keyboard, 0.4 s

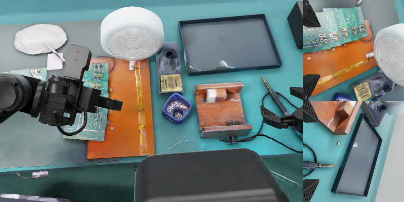R 376 848 432, -37 58 72, 86 -9 51, 108. L -145 758 379, 12 91 41, 96 -1 -27, 94. Camera 911, 0 90 44, 100 0 0

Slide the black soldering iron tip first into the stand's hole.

R> d30 f7 s13 e6 j5
